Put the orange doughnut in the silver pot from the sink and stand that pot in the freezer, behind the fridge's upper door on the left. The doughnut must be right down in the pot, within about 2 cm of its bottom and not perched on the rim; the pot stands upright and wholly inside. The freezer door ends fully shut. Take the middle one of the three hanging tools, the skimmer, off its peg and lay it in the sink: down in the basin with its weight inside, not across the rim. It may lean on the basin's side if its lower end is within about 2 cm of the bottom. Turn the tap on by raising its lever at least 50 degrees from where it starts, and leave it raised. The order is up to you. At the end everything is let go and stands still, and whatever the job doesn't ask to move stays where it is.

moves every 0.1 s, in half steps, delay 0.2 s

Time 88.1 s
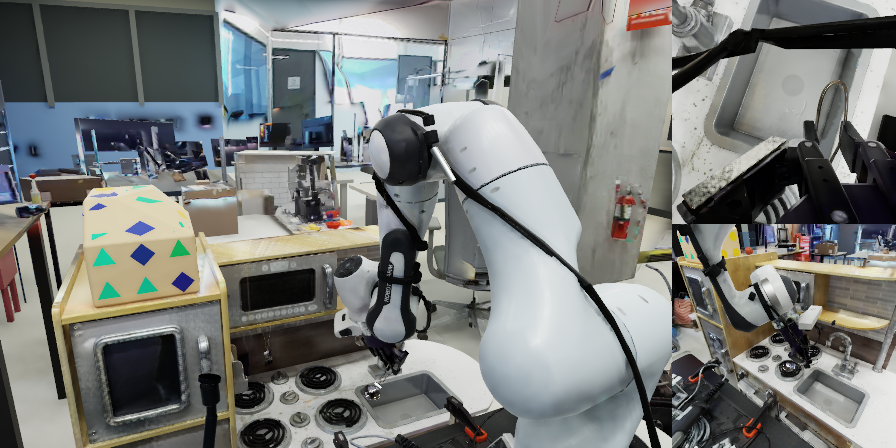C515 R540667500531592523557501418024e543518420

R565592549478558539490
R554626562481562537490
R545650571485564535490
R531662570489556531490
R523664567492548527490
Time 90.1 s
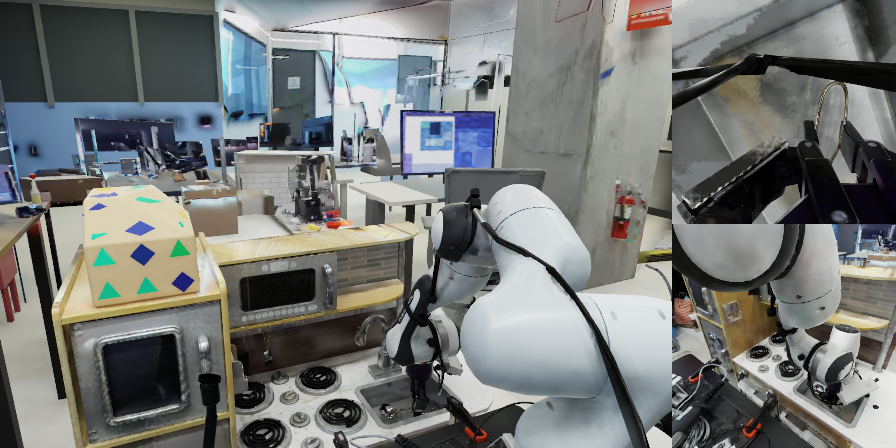C515 R556712516500600500497500400024e570561440

R502496499
R501496497
R501496497
R500496496
R500496496
R500496496
R500496496
R500496496
R500508496
R500520496
R500520496
R499520498
R499516503
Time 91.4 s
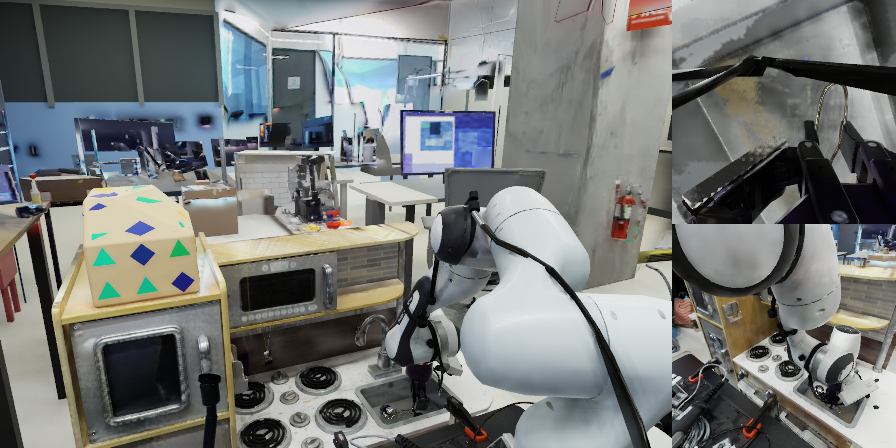C515 R557713516501600499498499400024e570562440

R498512505
R499510507
R499508507
R499508507
R499508507
R499506507
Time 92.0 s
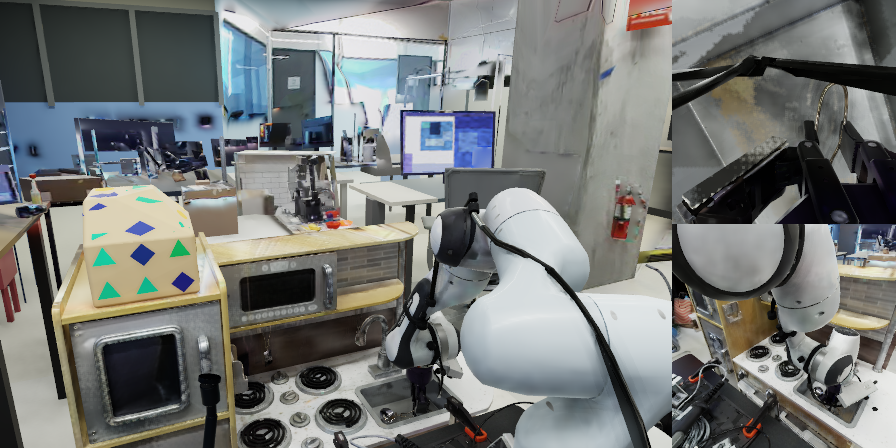C515 R557714515501600499498499400024e570563440

R500504504
hold
hold
R500498500501498502523
R500498500501498502523
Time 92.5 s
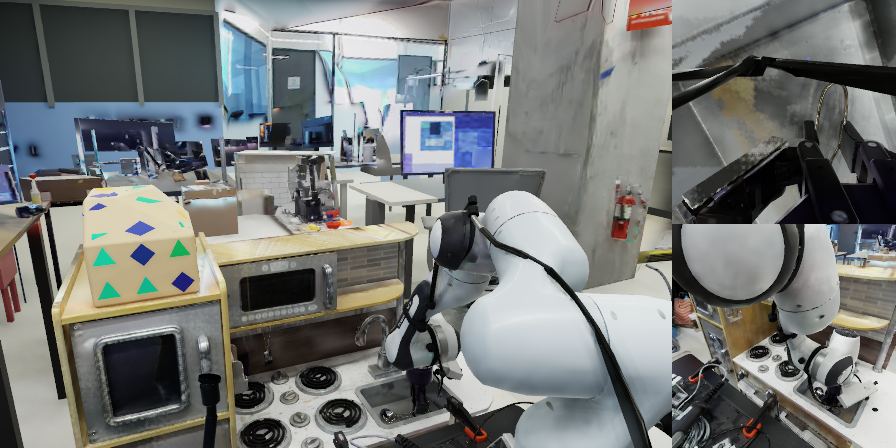C515 R557715516501600499498499400024e570564440

R500498500501500502523
R500498500501500502514
R499452498501500502506
R500408496
R499368485
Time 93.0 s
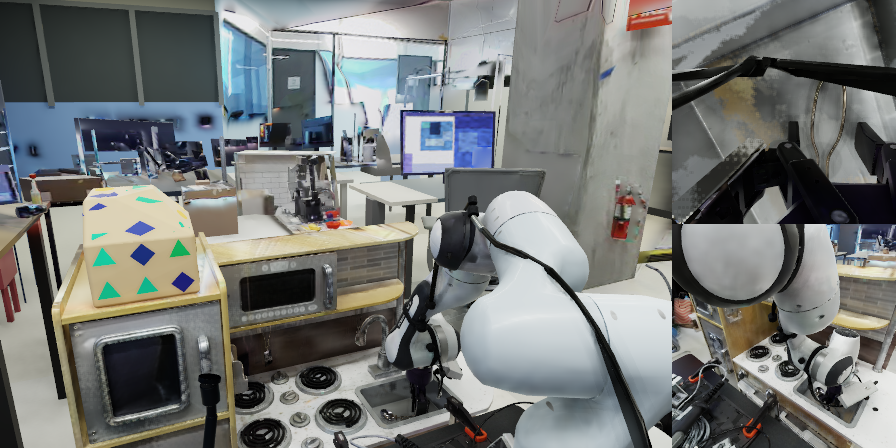C515 R557715517501600500498500400046e570563440

R494338467498498501500
R488328443494494501500
R484326420494492501500
R483332405491490500500
R483334396490490498500
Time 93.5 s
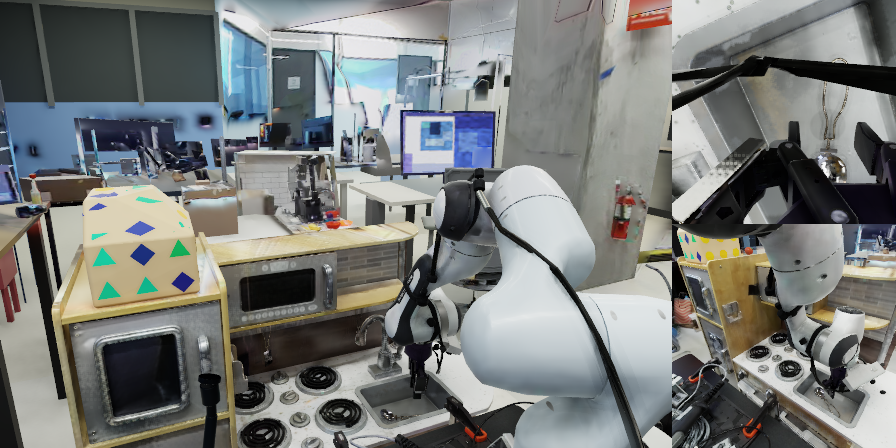C515 R554693519500600504500504400046e570546437

R492378409490492498500
R501420425492494498500
R506458440493496499500
R508482452493498499500
R507490462494498501500
